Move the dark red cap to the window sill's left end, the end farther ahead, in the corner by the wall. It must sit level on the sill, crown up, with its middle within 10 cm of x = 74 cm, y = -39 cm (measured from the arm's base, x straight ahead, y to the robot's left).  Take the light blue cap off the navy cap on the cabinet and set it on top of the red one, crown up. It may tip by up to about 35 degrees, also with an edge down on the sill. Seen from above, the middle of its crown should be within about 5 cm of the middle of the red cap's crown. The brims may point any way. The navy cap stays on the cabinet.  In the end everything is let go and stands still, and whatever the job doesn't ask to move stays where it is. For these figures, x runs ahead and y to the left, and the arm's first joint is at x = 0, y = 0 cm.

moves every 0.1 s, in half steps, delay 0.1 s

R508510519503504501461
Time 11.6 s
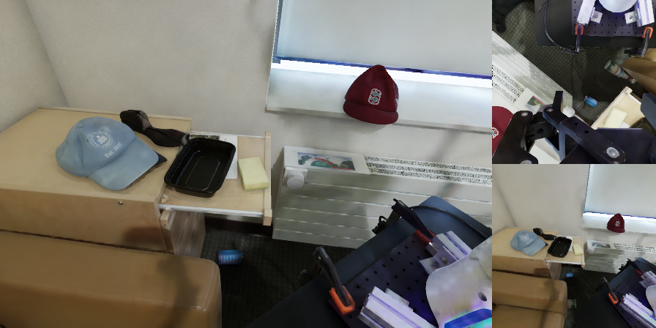C540 R583508355509599489416501445085e618446251

R514518539506508501461
R528536578514516503464
R543550608518522502474
R557564635522530504483
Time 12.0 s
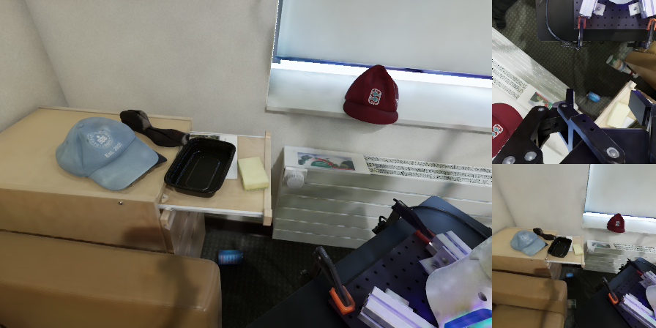C540 R584511361507599493415502448059e617445253

R562574651524532503493
R566578660524534503500
R566578663524536503500
R567578665524536503500
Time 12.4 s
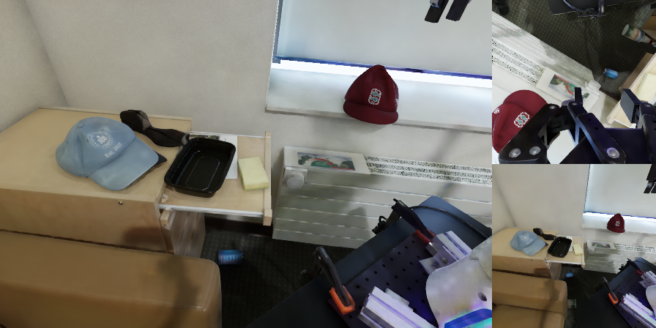C540 R592521382502600504408504462046e613440262

R568576666526536502500
R568572671526536502500
R568570674526536502500
R567570676524536503500
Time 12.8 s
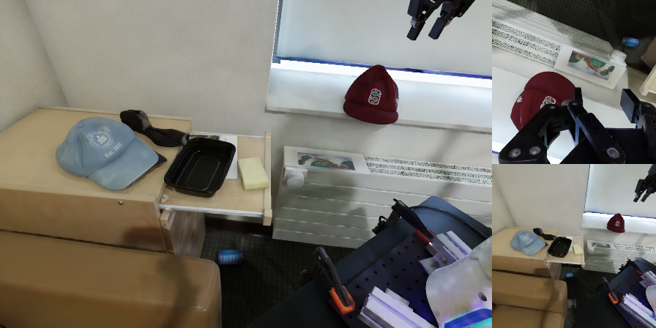C540 R601533405501598518402505479046e607435278

R567572679524538503500
R567572679524538503500
R566574682526536502500
R559568667523532502500
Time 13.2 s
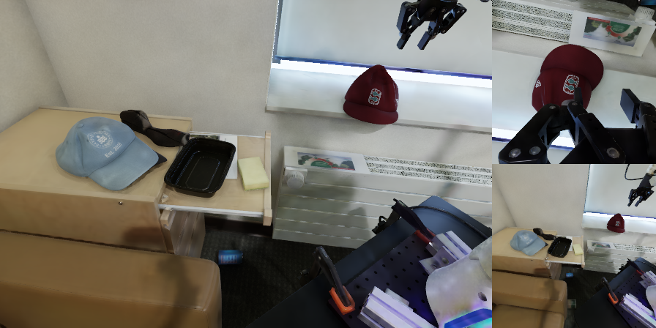C540 R610543428502595530400502498046e600434300

R556560655522526500500
R546546626516518499500
R538532600513514498500
R524514568509506499500
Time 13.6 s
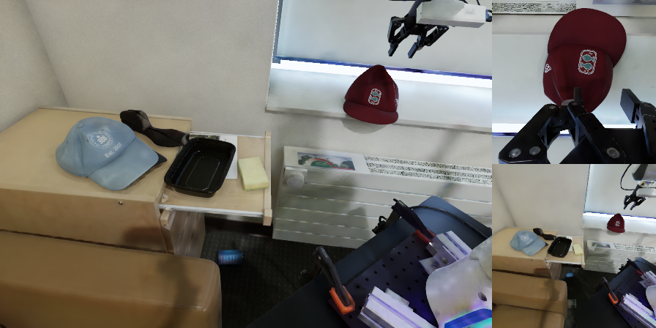C540 R617553447505592538401500513046e593439321

R514500543507502500500
R507492529
R506488520
R504488517
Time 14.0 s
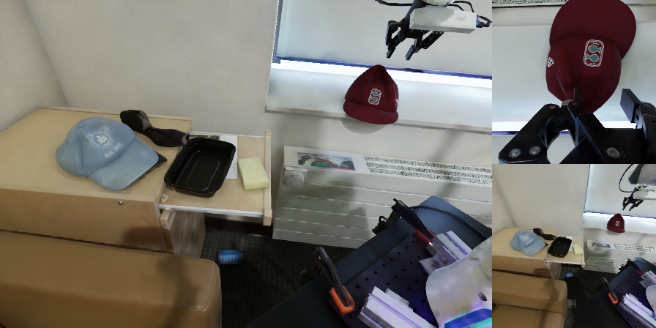C540 R619555452507592540401500516046e591442327

R503490515
R501492512
R501496509
R501500504
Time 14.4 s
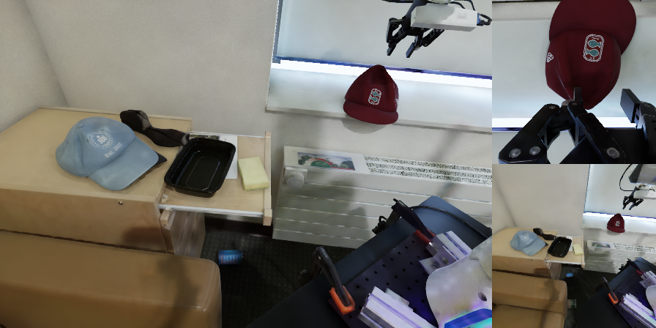C540 R619554453506591541401500515046e591442327

hold
hold
hold
hold
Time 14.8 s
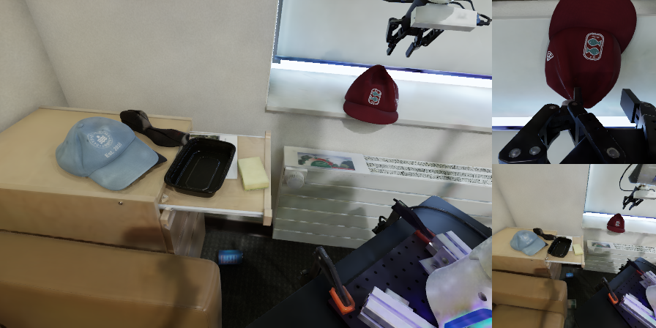C540 R619554454506591542401500515046e591442327

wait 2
R505508518
R508518538
R517534573
R523550600
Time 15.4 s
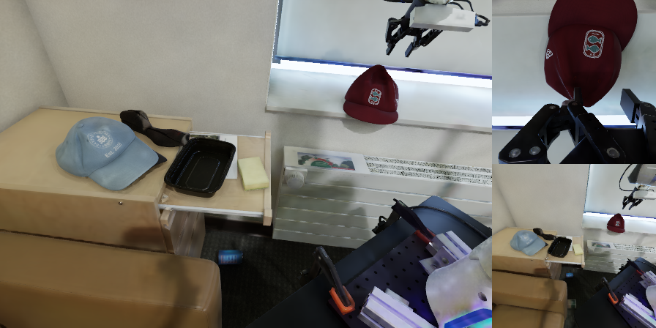C540 R619554455506591542401499515046e591443328

R527564619
R528574628496502498500
R523574614
R516568600
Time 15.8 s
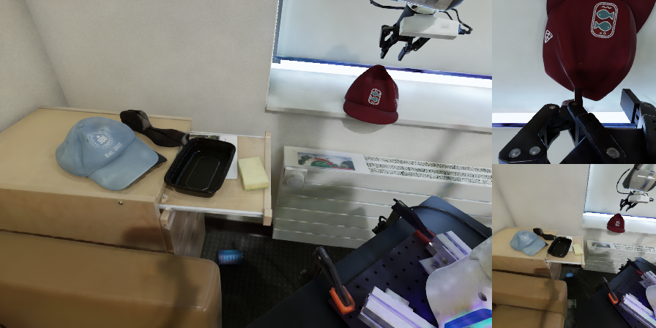C540 R623562471507590543401500516046e591453343

R509556575
R504542557
R502530542
R499522532
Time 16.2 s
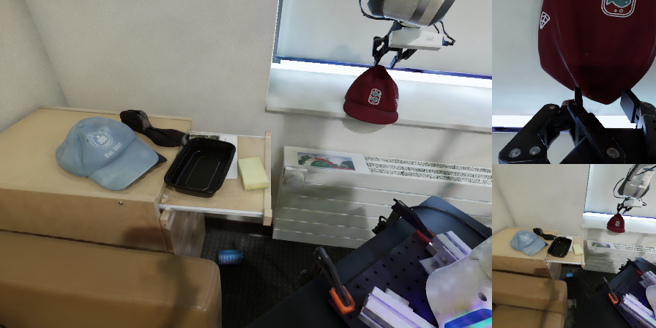C540 R626572482508590543401502516046e591464353

R497512521
R496504512
R494500506
R493496500
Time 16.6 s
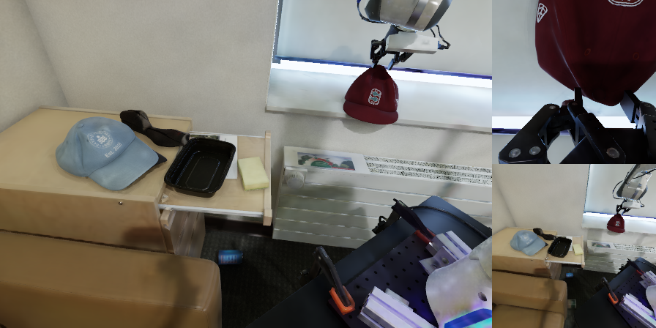C540 R627575485508590543401502516046e592468356

R492496498495500503500
R494496499
R496496498
hold
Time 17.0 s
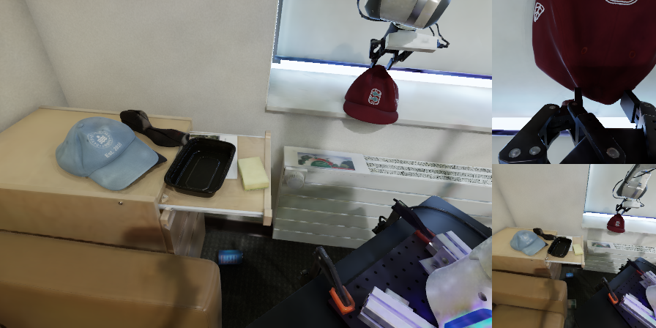C540 R626574485507591542401501515046e592468356

hold
R502500496
hold
hold
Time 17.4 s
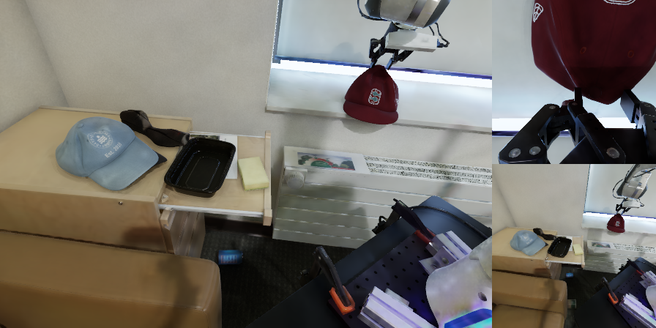C540 R625574485507591541401500516046e592468356

hold
hold
hold
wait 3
R501500497500498500460
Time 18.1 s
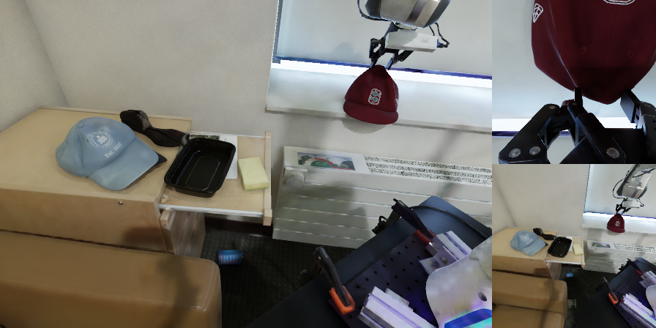C540 R625574485507591541401500516046e592468356

R501500497500498500460
R501500497500498500460
R501500497500498500465
R501500497500498500475
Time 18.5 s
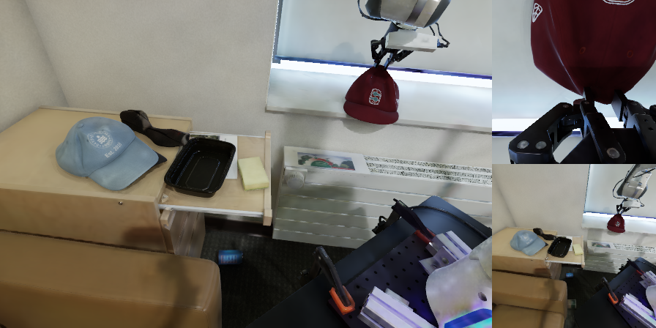C540 R626574485507591541401500516023e592468356

R501500497500498500480
R499500498500498500482
R499500498500498500482
R497478495500498500482
R493458493
R461436507
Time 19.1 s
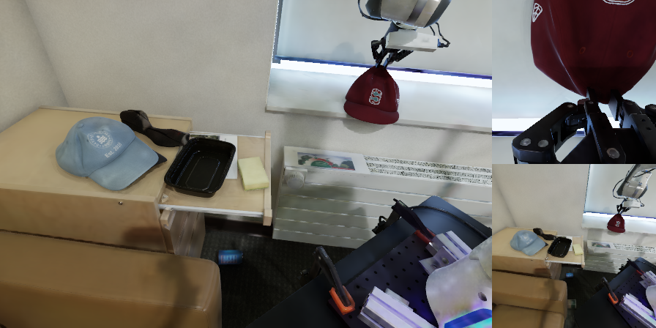C540 R626574485507591541401500516017e592467356

R431418522501496502490
R391432546501494502490
R368452569500492500490
R357476585500490500490
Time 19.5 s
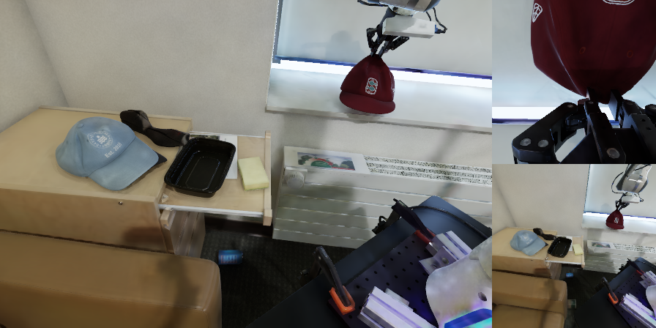C540 R616564488504591542401499511017e590465354

R361494598501492497490
R367512608502490496490
R372524614502490496490
R392542605503494498490
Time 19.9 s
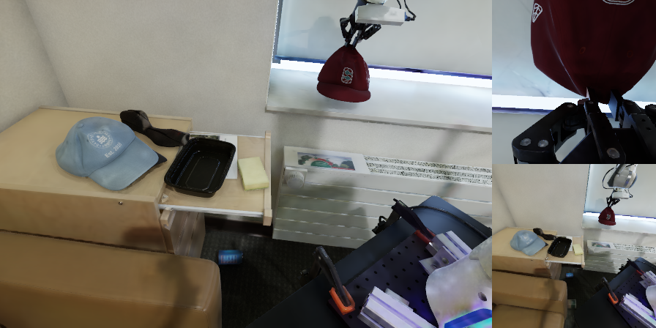C540 R595561497501591541400499504017e584470357

R413554594
R442560575
R458558559
R471546546
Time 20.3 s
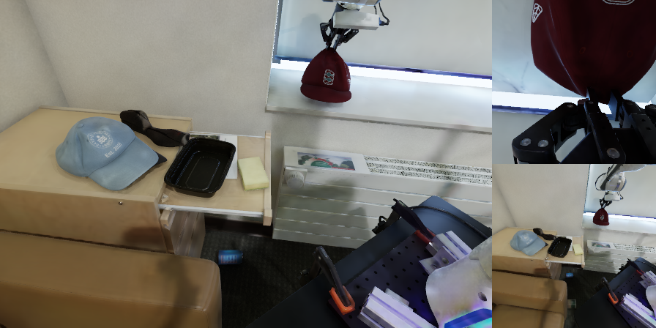C540 R584568506500591541400500501017e581483363

R478536539
R482520531
R486508526
R486502522
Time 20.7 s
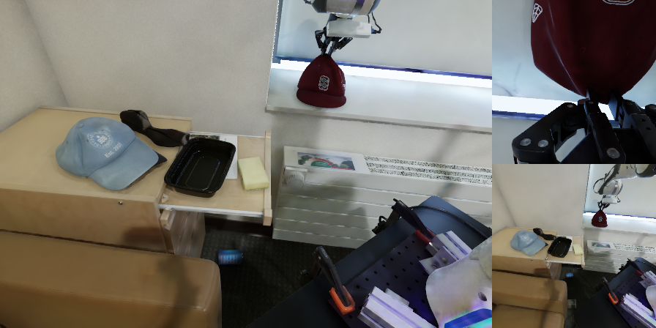C540 R582574509500591541400500501017e581490366

R485500517
R484502516
R484504516
R486502514
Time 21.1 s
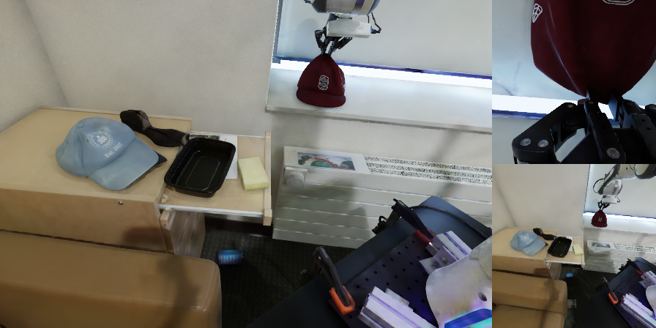C540 R582574510500591541400500501017e581491366

R487500513
R491498508
R496498505
hold
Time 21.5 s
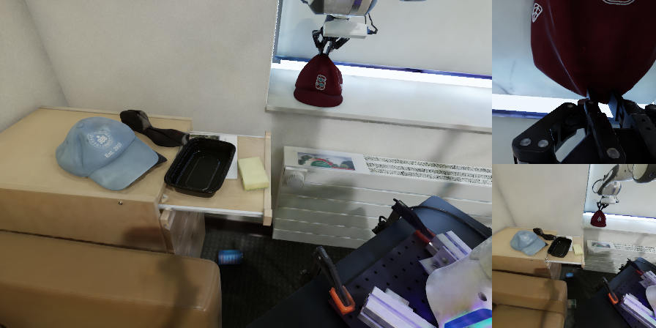C540 R580574512500591542400500502017e581494367

hold
R503498498
R503498498
R503498498
R503498498
R503498498
hold
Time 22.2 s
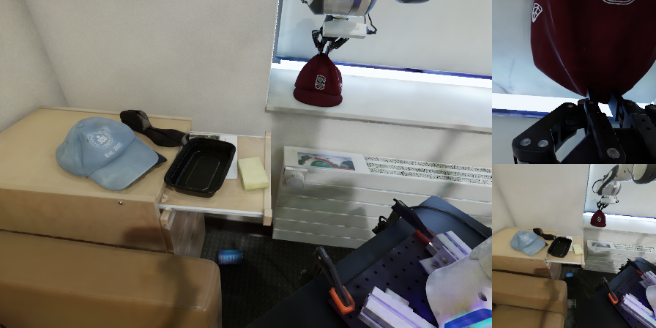C540 R580574512501591542400500502017e581494367

hold
hold
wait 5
R499500496500500500529
R499500496500500500530
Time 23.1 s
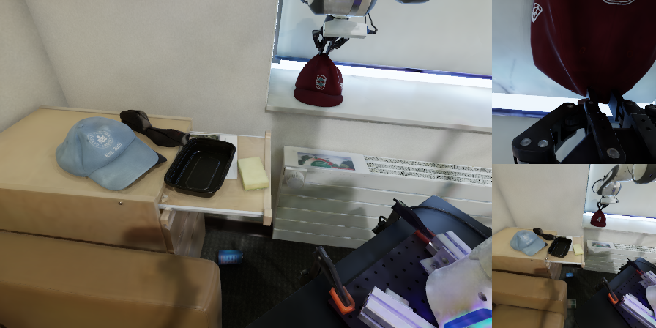C540 R580574512501591542400500502017e581494367

R498478487500500500529
R498456475500500500521
R486428442500500500512
R476408410
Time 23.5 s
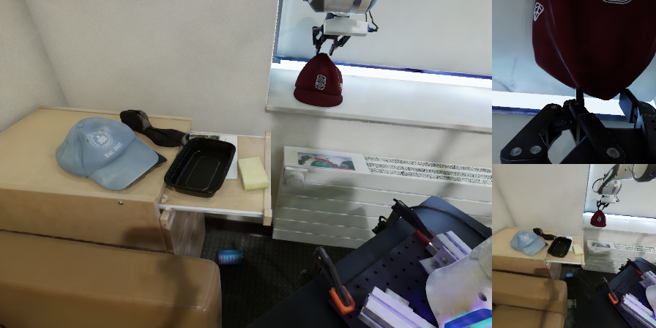C540 R580571511501591542400500502045e580491366

R452422366498488501500
R431442328497476499500
R419472299497468499500
R414502274494466499500
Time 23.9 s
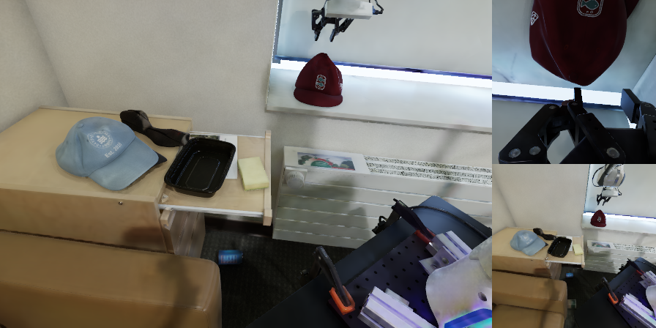C540 R573556500499590544400500498047e577472356

R416530255491466497500
R417544250491466497500
R410538264493466497500
R397512288499466498500
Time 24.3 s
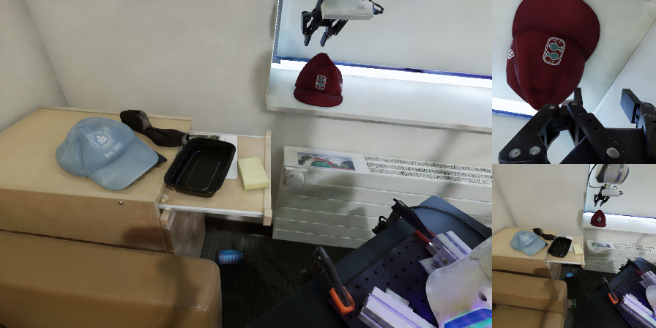C540 R559557472493591540401500483047e575453339

R383492314502468499500
R374484329504470499500
R365484348506470501500
R358488359506468501500
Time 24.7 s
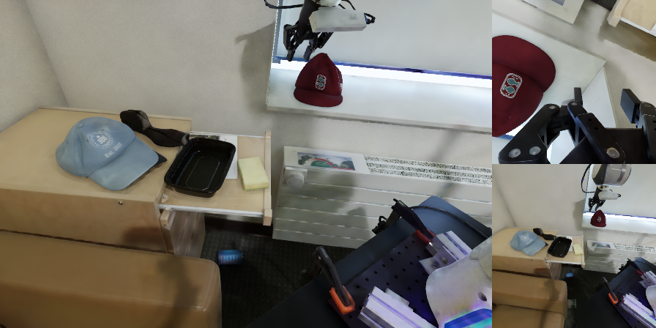C540 R541560444488593535405500468047e576443325

R352492372506466501500
R349496382506466501500
R342498394504466502500
R338498401504466502500
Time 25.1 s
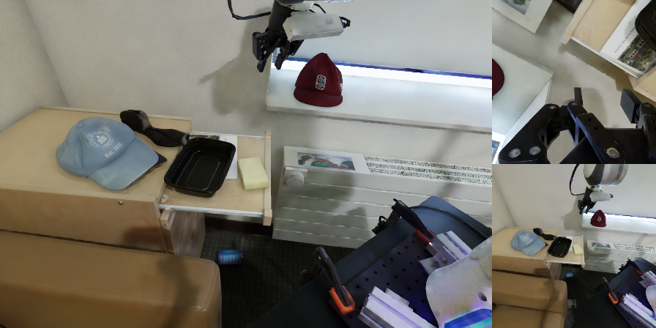C540 R518561423483593531413501451047e575440316

R334500409504466502500
R331502416503466501500
R325506422503468501500
R319512431503470501500
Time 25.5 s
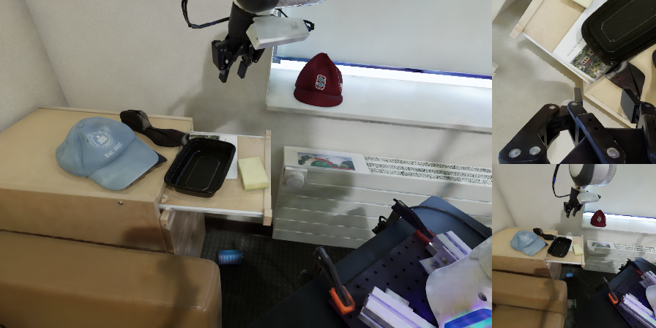C540 R494561406478594527423500436047e571440313

R312516435502470499500
R309522437501470497500
R306522440499470498500
R303522439499470498500
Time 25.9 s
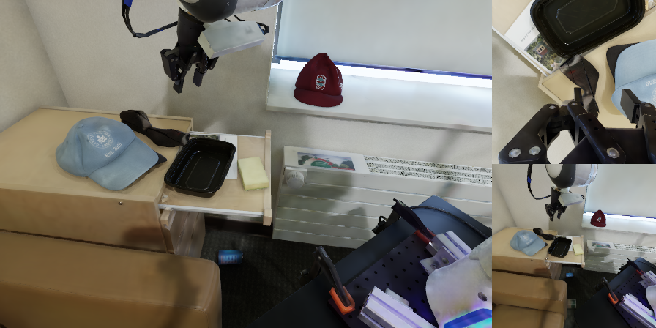C540 R469563391474594523435501424047e563443313

R303524439499470498500
R303524439499470498500
R317524446499474498500
R332522453499476498500
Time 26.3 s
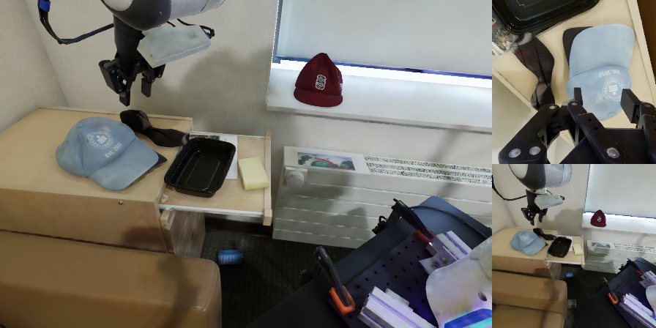C540 R444565378472594518448501415047e551450314

R365518470500482500500
R390514482500486500500
R425510499500492500500
R450506507
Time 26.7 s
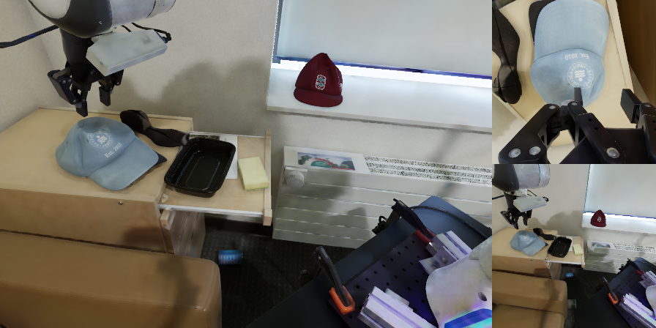C540 R427567371472595514456500410047e543457316

R465504512
R473502511
R477502508
R478502507
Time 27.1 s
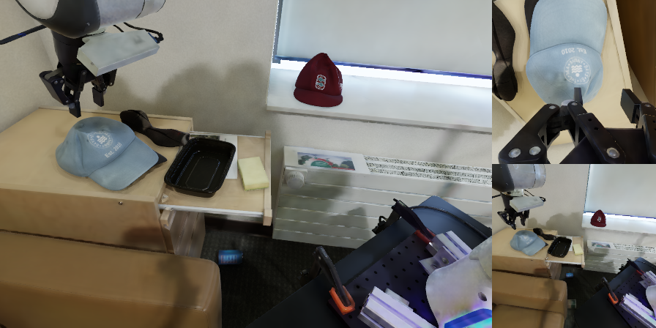C540 R424568371472595514456501410047e541460316

R480504506
R486504504
R492504503
hold
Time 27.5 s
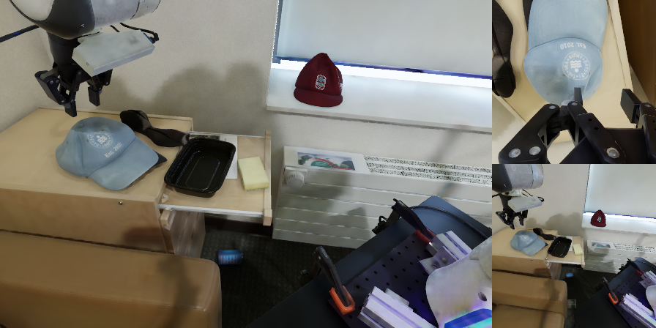C540 R422568372472595514457501410047e539461317

hold
R502496499
R503496498
R503498498
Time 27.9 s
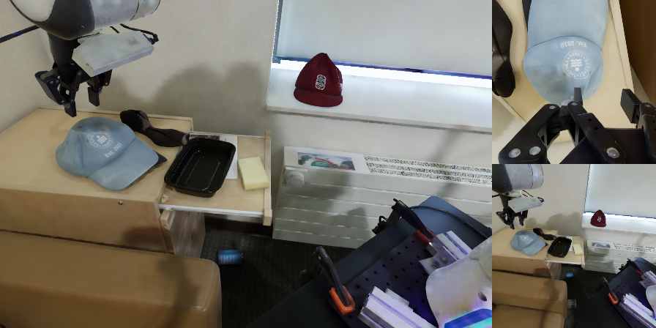C540 R421568372471595514457500410047e539462318

R503498498
R503498498
R503498498
R503498498
R503498498
R503498498
R503498498
R503498498
R503498498
R503498498
R503498498
R494516506
R484534516
R468564528
R451592542501502502500
R441602549
R437602549
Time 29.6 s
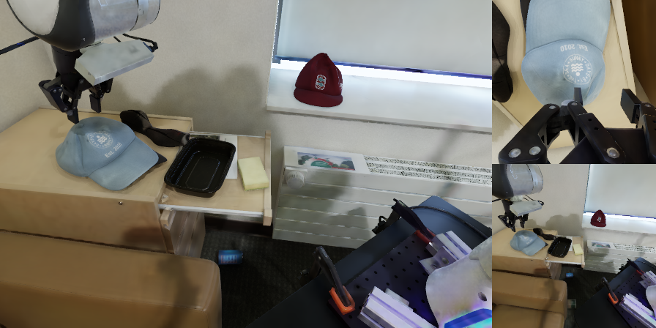C540 R420574373473595513457500410047e536466319

R442584543
R448566537503502505500
R453550531504502507500
R458542528504502507500
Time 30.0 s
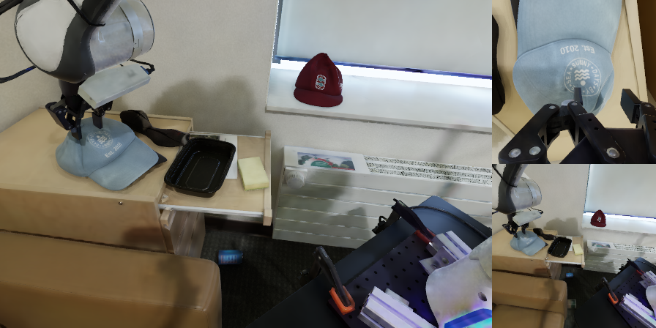C540 R416586377474596512456500410047e531476323

R466532525504500507500
R471522522503500505500
R476516518503500505500
R478512517503500505500
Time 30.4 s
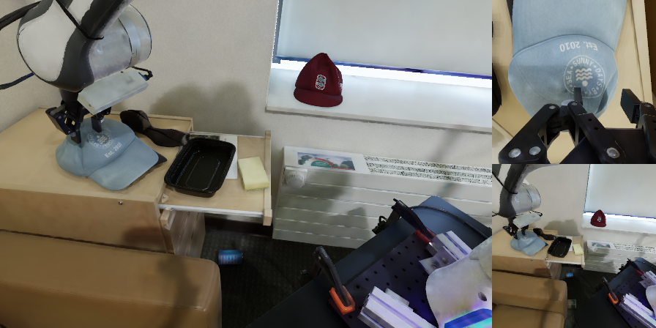C540 R414589378473595513456500410047e529480324

R481512515
R483514514
R484514513
R488512511
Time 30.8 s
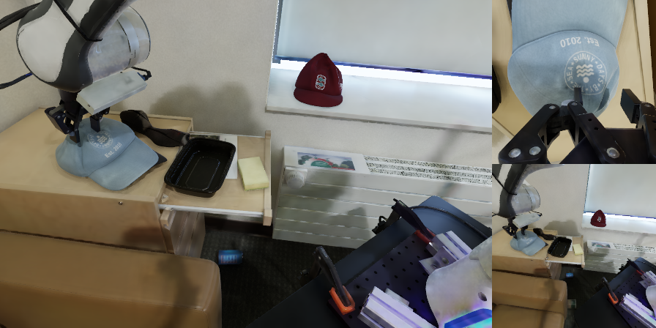C540 R413590379472595513456500410047e529481324

R490506507
R495500503
hold
R502496499
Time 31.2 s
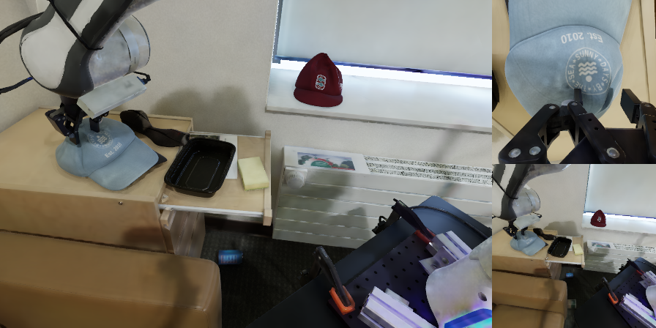C540 R411591380471595514456500410047e528483324

R502496499
R503498498
R503498498
R503498498
R503498498
R503498498
R503498498
R502498496
R502498496
R503498498
R503498498
R504498499
R504498499
R503498498500502500460
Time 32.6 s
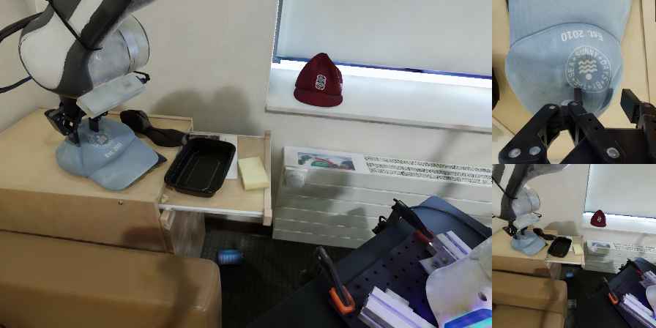C540 R411591380471595514456500410047e528483324

R503500498500502500460
R505500497500502500460
R505500497500502500465
R503500498500502500474
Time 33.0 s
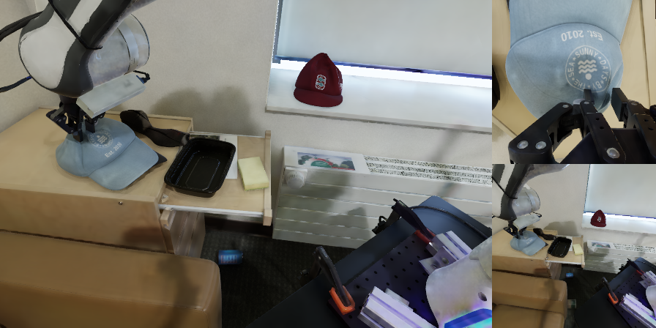C540 R411591380471595514456500410023e528483324

R502502499500502500479
R502502499500502500481
R500502500500502500482
R500500500500500500482
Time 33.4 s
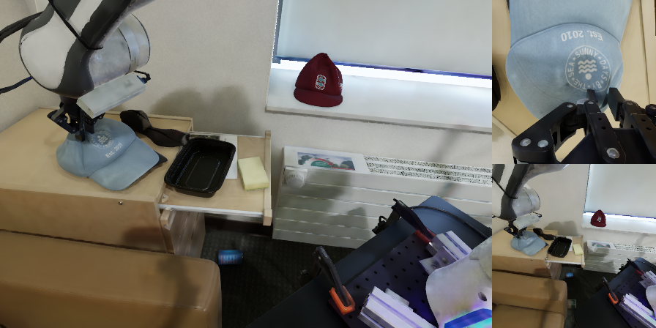C540 R411591380471595514456500410018e528483324

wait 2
R502478499
R503456498
R507412496
R511376495
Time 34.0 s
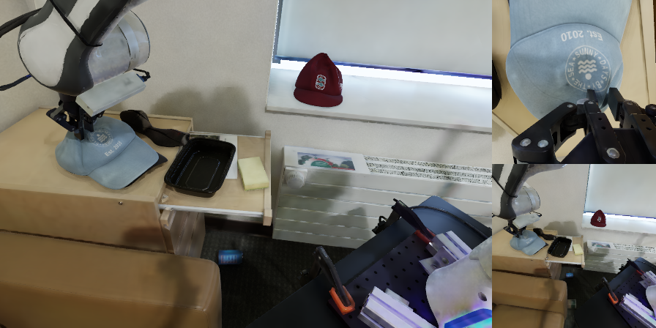C540 R411588380470594515456500410018e529481323

R530344494
R547324495
R595346506498510497490
R636374517499520498490
